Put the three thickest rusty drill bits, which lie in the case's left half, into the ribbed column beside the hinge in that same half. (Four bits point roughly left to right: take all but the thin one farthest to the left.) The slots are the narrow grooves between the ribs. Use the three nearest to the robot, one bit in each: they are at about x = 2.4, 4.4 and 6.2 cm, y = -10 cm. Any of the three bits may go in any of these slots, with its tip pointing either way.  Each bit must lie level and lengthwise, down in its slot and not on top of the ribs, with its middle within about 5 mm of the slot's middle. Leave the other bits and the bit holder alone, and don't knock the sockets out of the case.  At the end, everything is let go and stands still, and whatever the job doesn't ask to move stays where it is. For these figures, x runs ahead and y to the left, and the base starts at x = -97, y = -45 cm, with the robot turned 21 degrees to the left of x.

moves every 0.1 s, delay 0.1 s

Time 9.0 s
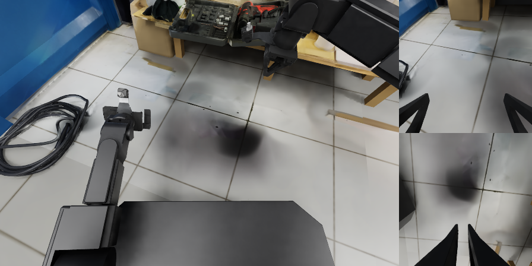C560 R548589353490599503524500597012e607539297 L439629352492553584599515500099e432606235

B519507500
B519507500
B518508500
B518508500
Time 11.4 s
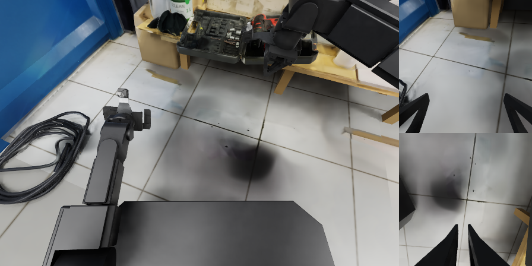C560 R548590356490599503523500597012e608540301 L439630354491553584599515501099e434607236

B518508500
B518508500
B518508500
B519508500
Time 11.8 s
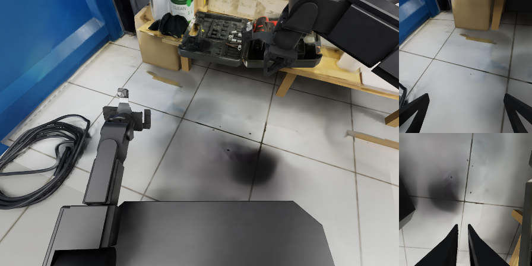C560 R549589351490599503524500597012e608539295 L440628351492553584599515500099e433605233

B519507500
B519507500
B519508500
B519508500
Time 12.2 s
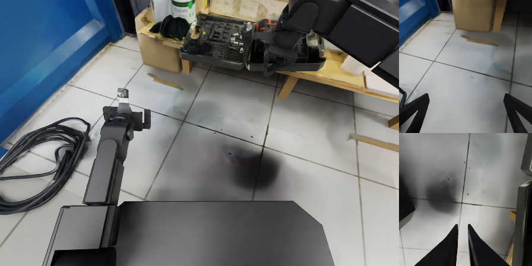C560 R545592352490599503523500597012e605542296 L436631350491553584599515501099e431608232

B519508500
B519508500
B519508500
B518508500
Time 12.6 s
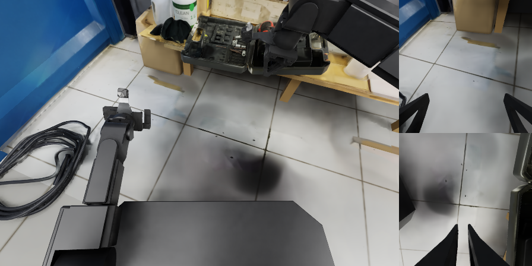C561 R547591351490599503524500597012e606541295 L438631350492553584599515500099e432608232

B518508500
B518508500
B519508500
B519508500
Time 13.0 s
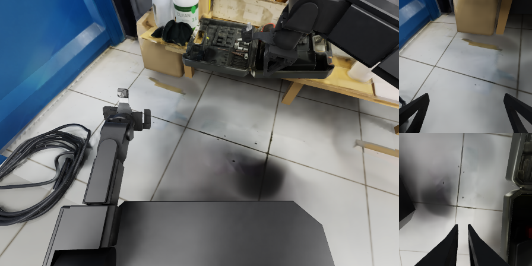C561 R547592355489599503522500598012e607541299 L437631352491553584599515502099e433608234

B519508500
B519508500
B519508500
B519508500
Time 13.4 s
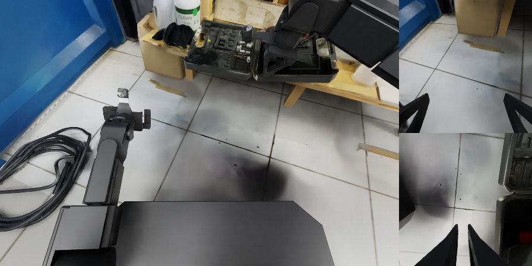C560 R547591355490599503523500597012e607541299 L438630353491553584599515501099e433607235

B519508500
B518508500
B518508500
B518508500
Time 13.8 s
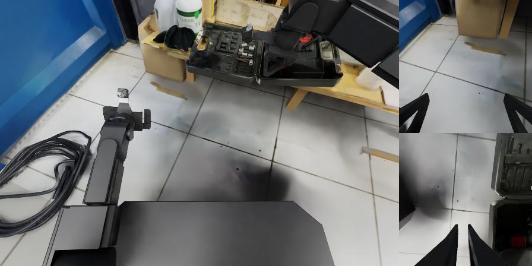C560 R548591353490599503523500597012e607541297 L439631351492553584599515501099e433608233

B519508500
B519508500
B519508499
B519508500
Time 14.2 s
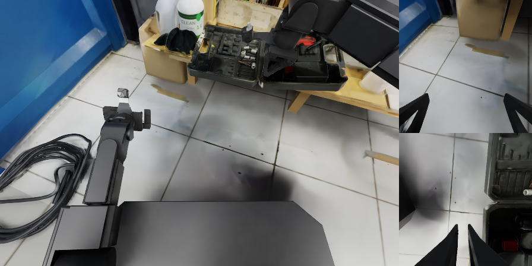C560 R546586355490599503523500597012e606536299 L437626352491553584599515501099e432603234

B519508500
B519508500
B519508500
B519508500
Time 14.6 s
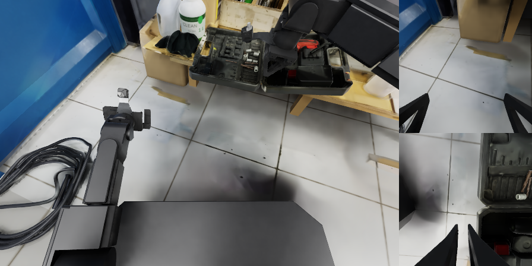C560 R549591352490599503523500597012e609541296 L440631351492553584599515501099e434608233

B518508500
B518508500
B518508500
B519507500
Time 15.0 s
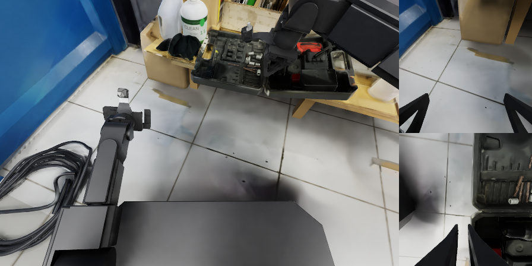C560 R548590355490599503523500597012e608540299 L439630353492553584599515501099e434607235

B519507500
B519507500
B519508500
B519508500
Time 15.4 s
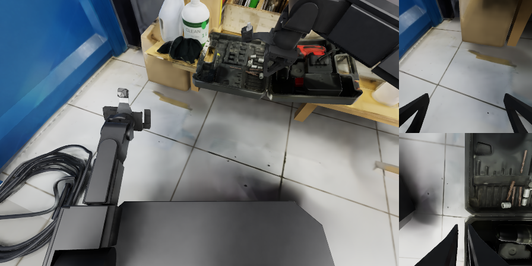C560 R548591353490599503523500597012e608541297 L439631350491553584599515501099e434608233

B519508500
B519508500
B518508500
B518508500
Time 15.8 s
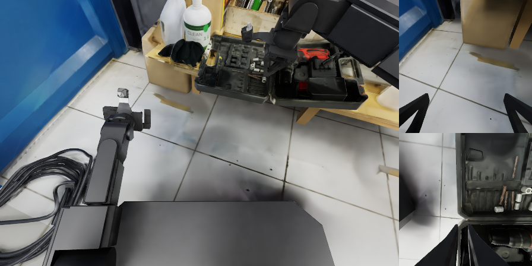C560 R546595354490599503523500597012e606545298 L437635352491553584599515501099e432612234

B518508500
B519508500
B519508500
B519508500
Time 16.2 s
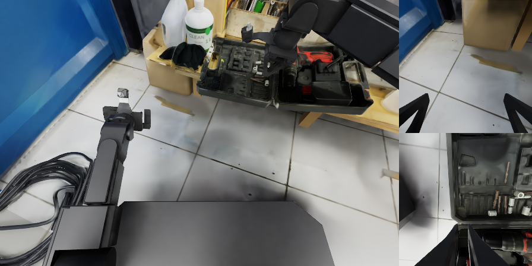C561 R549597352490599503522500598012e609547297 L440637349491553584599515502099e435614231

B519508500
B519508500
B519508500
B514506500
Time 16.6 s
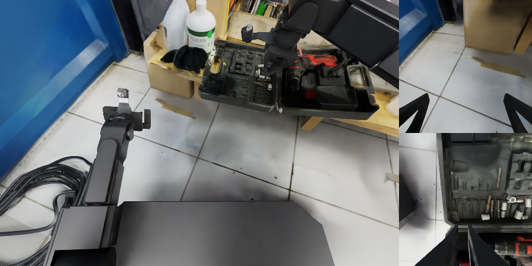C560 R548591353490599503523500597012e608541297 L439631351492553584599515501099e433607233

B509505500
B505503500
hold
hold
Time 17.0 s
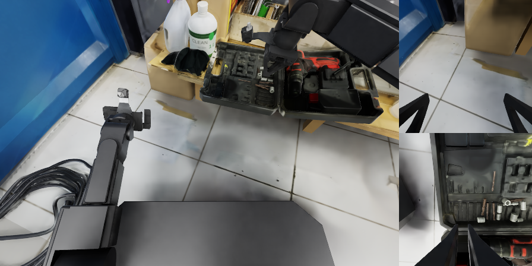C560 R549589351490599503523500597012e608539296 L440628349491553584599515501099e435605231

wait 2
R502511510501501502500
R504521521501501503500
R506519515499502502500e492492508
R507520516499503502500e492489508
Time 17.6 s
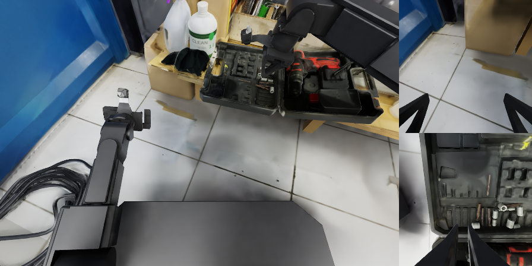C560 R548596355485599503523501597012e606540297 L440628349491553584599515501099e435605231

R510518519501501501500
R512508523502504500500
R504506516502503502500
R501508512502502502500
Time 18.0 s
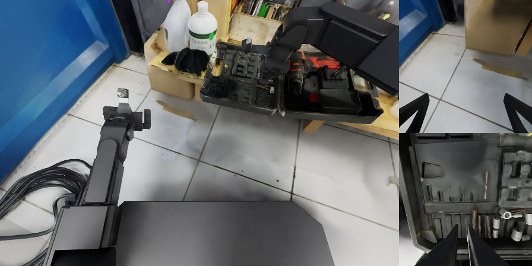C560 R551604360482598504524500597012e603539299 L440628349491553584599515501099e435605231

R503510509501502502500
R503507508
R502507504
R501508502
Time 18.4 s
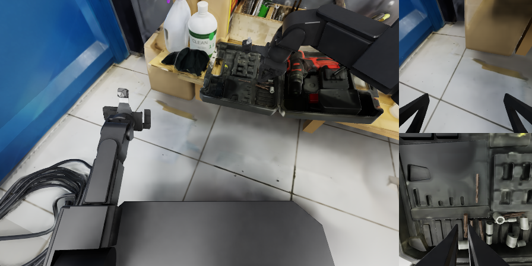C560 R551607363481598506525499597012e601540300 L440628349491553584599515501099e435605231

R500508500
R500508500
R501508501
R500506500
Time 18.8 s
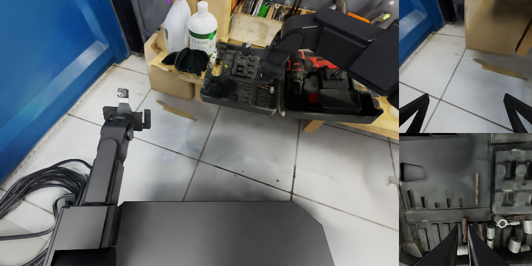C560 R551609363481598506525499597012e600541300 L440628349491553584599515501099e435605231

R500504500
R501504500
R501503501
R500502500
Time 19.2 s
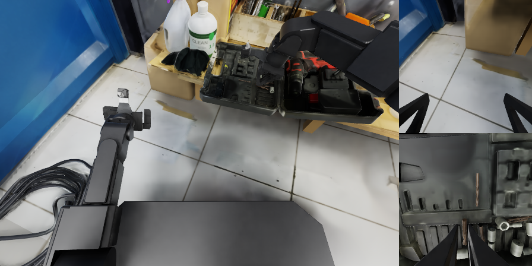C560 R551610363481598506525499597012e600542300 L440628349491553584599515501099e435605231

hold
hold
R500504500
R500507500
R500508500
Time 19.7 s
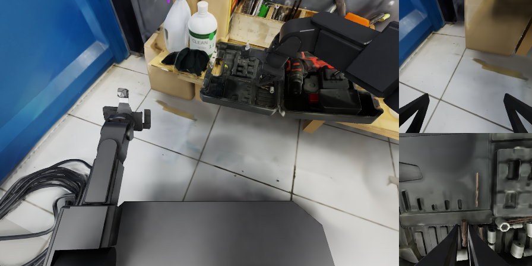C560 R551612363481598506525499597012e599542300 L440628349491553584599515501099e435605231

R500505500
R500504501
R500504501
R501503500
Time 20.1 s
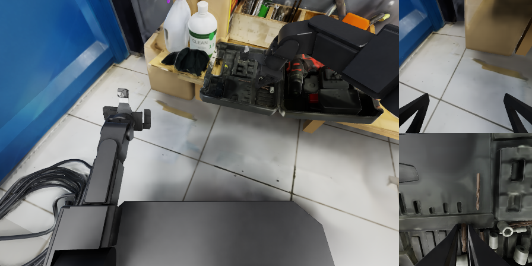C560 R551613363480598506525499597012e599543300 L440628349491553584599515501099e435605231

hold
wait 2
R501501500500499500495
R501501500500500500495
R501501501500501500495
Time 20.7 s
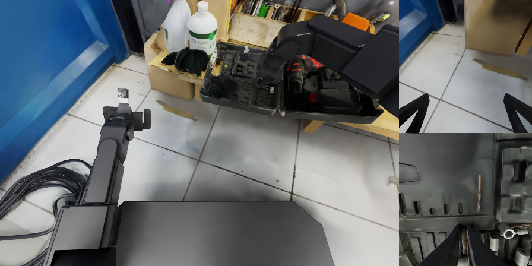C560 R551613363480598506524499597006e598543300 L440628349491553584599515501099e435605231

R501501500500500500495
R502501500499500500495
R501501500500500500495
R500498504500501499505
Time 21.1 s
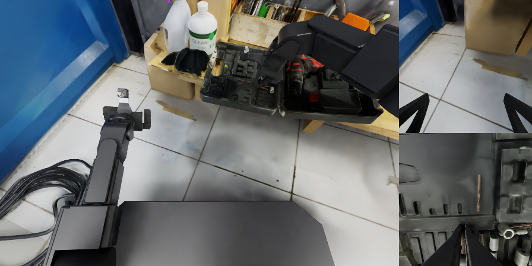C560 R551613363480598506524499597005e598543301 L440628349491553584599515501099e435605231

R499495506
R499489507
R500483507
R500484504500499499500
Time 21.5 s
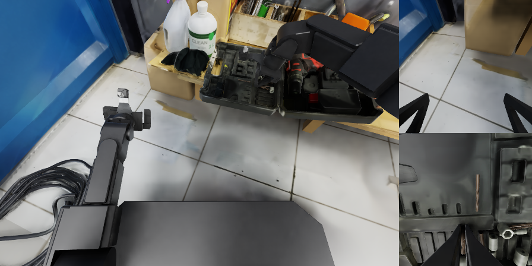C560 R551613363482598503525501597005e597543301 L440628349491553584599515501099e435605231

R499484503501499497500
R499484490501498494500
R499483476500496493500
R499487480501495497500
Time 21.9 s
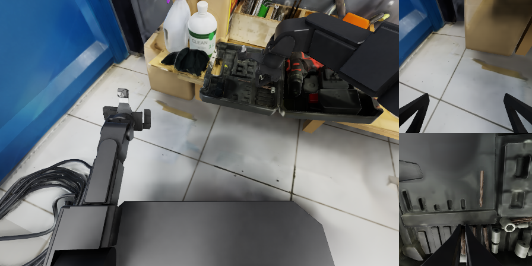C560 R551609360490599502525500597005e599542300 L440628349491553584599515501099e435605231

R500495481501496497500
R499501476499497495500
R498502473499495496500e512493495
R498500481499496498500e509488498
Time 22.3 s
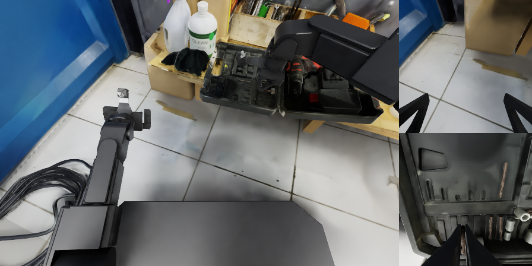C560 R551611352495600501523500597005e604542298 L440628349491553584599515501099e435605231

R502500489500496496500
R500495498501498497500
R499494500501498498500
R499496502e498486505
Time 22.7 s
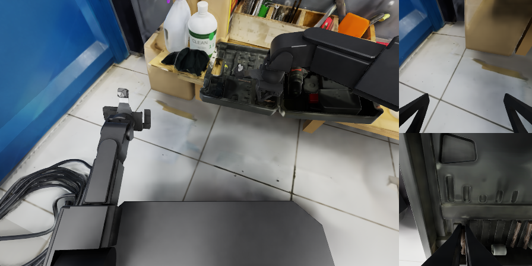C560 R552614347499600498521502598005e604541298 L440628349491553584599515501099e435605231

R500499503e498485506
R502495504
R501496503
R501498503
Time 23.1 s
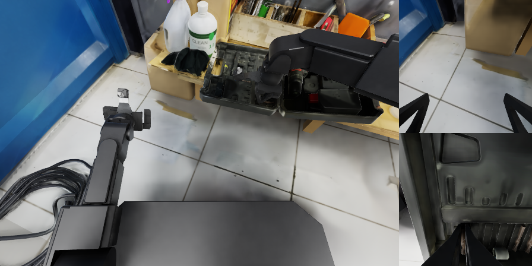C560 R552615347500600499519501598005e604539298 L440628349491553584599515501099e435605231

R501499503
R501500503
R501499504e498491504
R502499504e498491504
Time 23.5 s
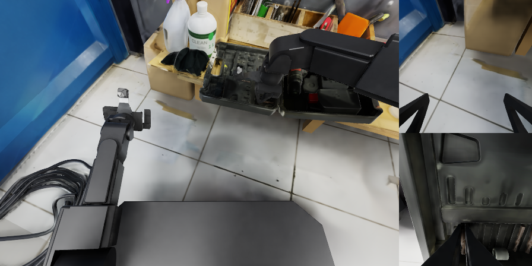C560 R551615348499600500519501598005e604539299 L440628349491553584599515501099e435605231

R503499503
R502497503
R502498503
R502497503
R502499502
R502499502
R502499501
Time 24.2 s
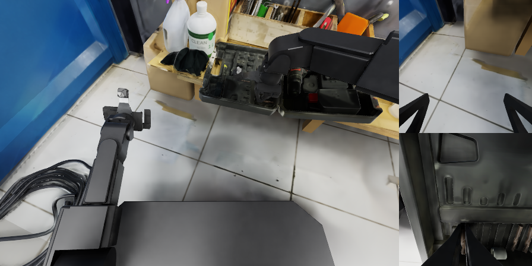C560 R551615348499600500518500598005e603538299 L440628349491553584599515501099e435605231

R502499502
R502499502
R502499501
R502499501
R502499501
R502499501
R502499501
R503498503
R503497504
R503498503
R503499503
R503499503501501499514
R503499502501501499507
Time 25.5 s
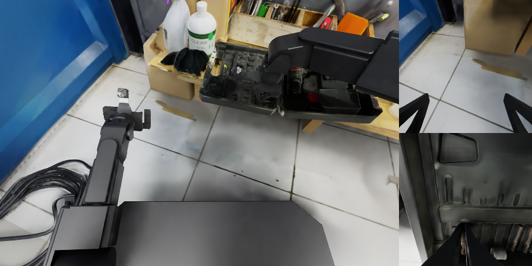C560 R551615348499600500519500598008e603538299 L440628349491553584599515501099e435605231

R502499501
hold
hold
hold
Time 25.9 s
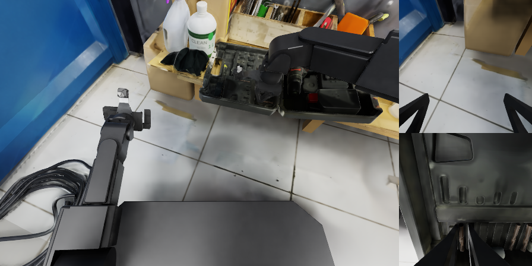C560 R552615349500600500519500598013e603537300 L440628349491553584599515501099e435605231

R500496502
R499493505
R499487506
R498481507
R496481507e499484504
R497485507e499485504
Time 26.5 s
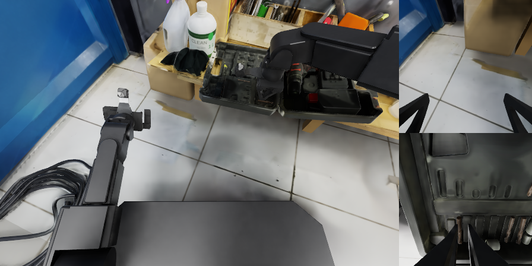C560 R553611350501600500519500598013e602534301 L440628349491553584599515501099e435605231

R505488516501499502500
R508491523501499503500
R510492523
R507494521
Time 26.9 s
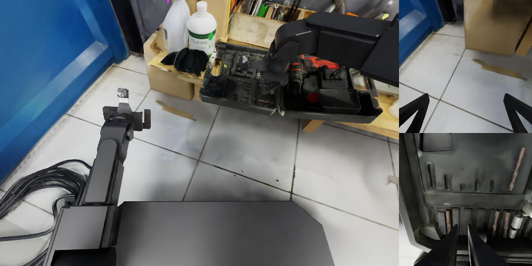C560 R556610355500600499519501598013e601532302 L440628349491553584599515501099e435605231

R504497519
R505498520
R504496517
R503495515501501501500
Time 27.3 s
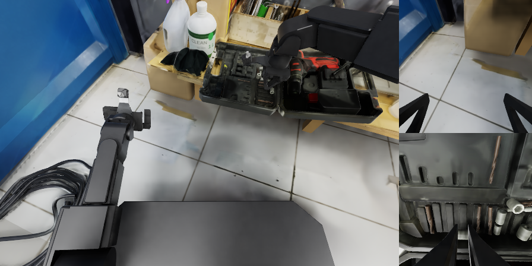C560 R559611361499600499518501598013e597531304 L440628349491553584599515501099e435605231

R500495510
R499497508
R498499506
R498502506501499502500
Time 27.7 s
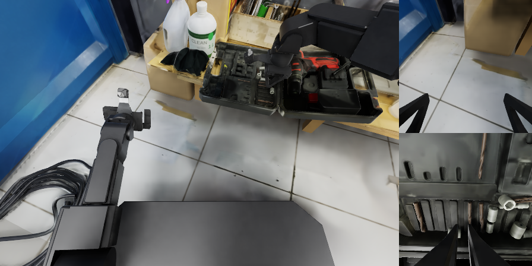C560 R561612362499600499519501598013e595531305 L440628349491553584599515501099e435605231

R496502505
R497502504
R496502502
R496501501
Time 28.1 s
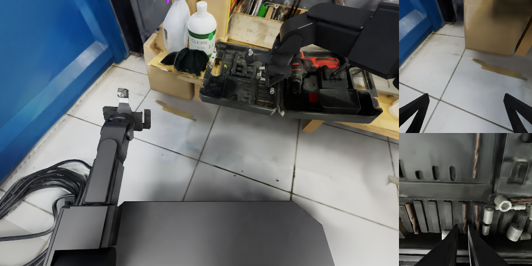C560 R561612364498600500518500598013e594531306 L440628349491553584599515501099e435605231

R495500500
R495499501
R495499500
R495499501
R495499500
R495499501
R496499501
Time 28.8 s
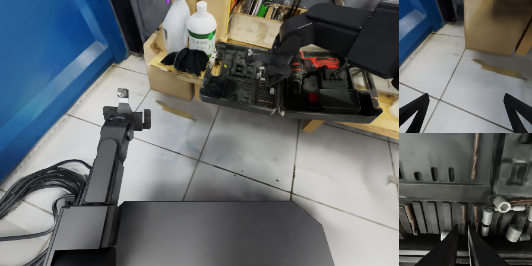C560 R560612364498600500518500598013e593531306 L440628349491553584599515501099e435605231

R498499500
hold
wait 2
R501503500
R500506500
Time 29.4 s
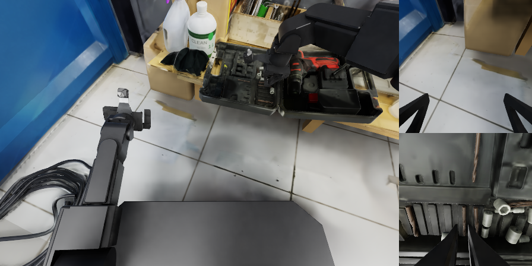C560 R560613364498600501517500599013e593531306 L440628349491553584599515501099e435605231

R501507500
R500508499
R499510498
R499509497
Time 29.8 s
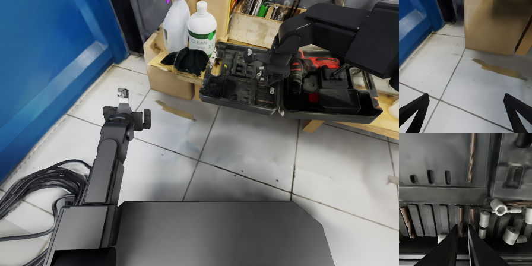C560 R560614365497600502517499598013e592532306 L440628349491553584599515501099e435605231

R499507497
R499505497
R499504498
R499504497
R499504498
R499504498
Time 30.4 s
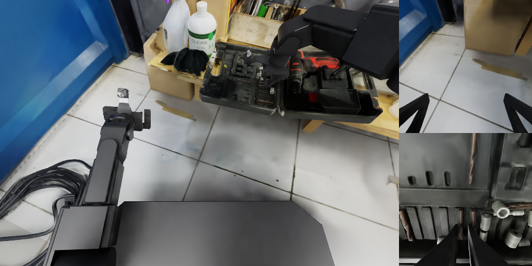C560 R560614365497600501517499598013e592532306 L440628349491553584599515501099e435605231

R499502499
R500501499
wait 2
R501500500500500500495
R501500500500500500495
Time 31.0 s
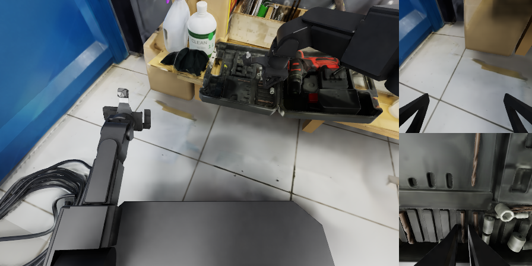C560 R559615364497600500517500599010e592533306 L440628349491553584599515501099e435605231

R501500500500500499495
R501500500500500499495
R500500500500500500495
hold
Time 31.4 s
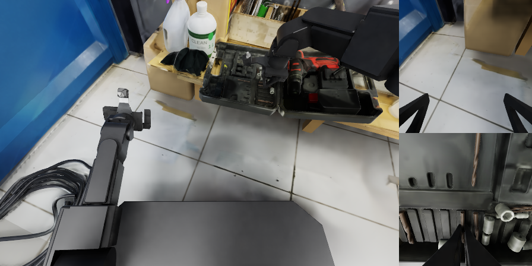C560 R559615364498600501517500598004e591533306 L440628349491553584599515501099e435605231

hold
R500500500500500500505
R500497503
R500494506
R500488507
R500482508
R500479505
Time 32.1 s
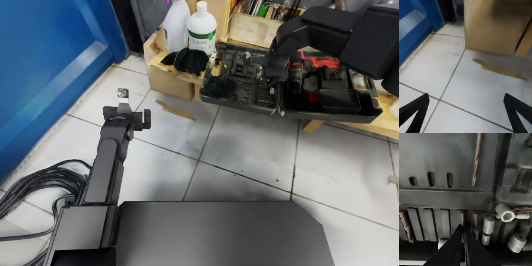C560 R560615364499600498517502599004e591532307 L440628349491553584599515501099e435605231

R499475505
R498476496503501500500
R498481487
R495489478
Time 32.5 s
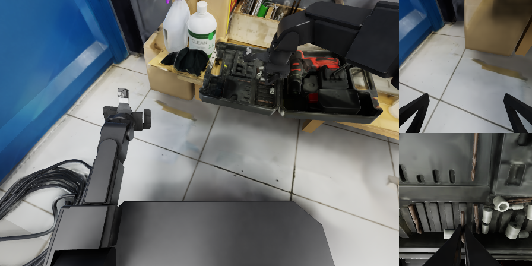C560 R560610362501600500520500598004e595531305 L440628349491553584599515501099e435605231

R492495479500499502500
R491496484
R494502489
R497504493500500501500
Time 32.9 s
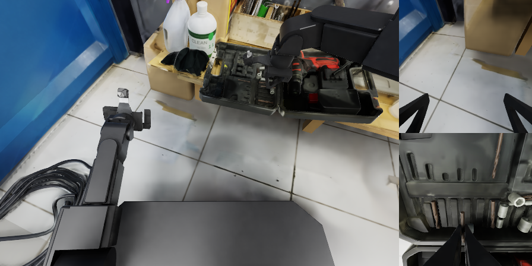C560 R558609356501600500519500598004e601531302 L440628349491553584599515501099e435605231

R500506497
R500506498
R501504499
R501503501
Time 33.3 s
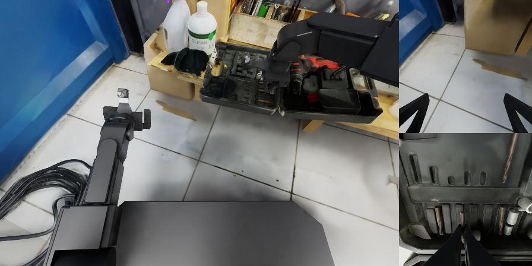C560 R558612355500600500519500598004e601532302 L440628349491553584599515501099e435605231

R501504503
R502504503
R500504502
R499503502
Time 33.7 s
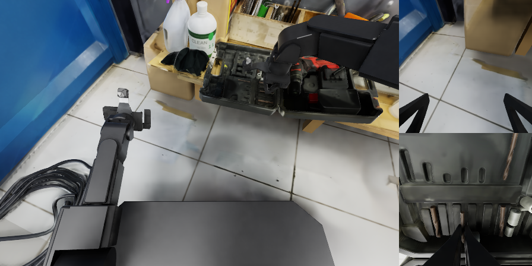C560 R559614356500600501520499598004e601533302 L440628349491553584599515501099e435605231

R499503502
R499503501
R499501501
hold
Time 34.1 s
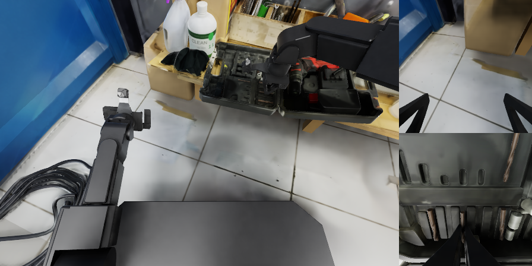C560 R559615356500600500520500598004e600533302 L440628349491553584599515501099e435605231

hold
hold
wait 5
R500499500500500500514
R500499500500500500509
